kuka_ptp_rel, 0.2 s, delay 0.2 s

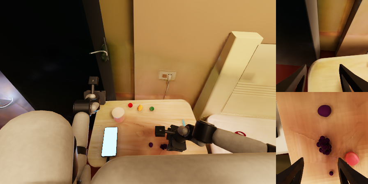R joints -2 56 -49 -130 -20 49 -44, 330 -95 57, 4 30 -95, 99 -14 0, 52. L joints 12 14 7 -113 6 43 -10, 586 262 136, 81 -6 -58, -7 -100 0, 49. Torso joints 640. Base. Camera 62 61 702, 69 -2 -72, -2 -100 0

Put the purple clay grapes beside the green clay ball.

R: PTP_REL {A1 -0.10, A2 -0.01, A3 0.00, A4 0.00, A5 0.00, A6 -0.01, A7 0.00}
R: GRIP(51.9)
L: GRIP(50.3)
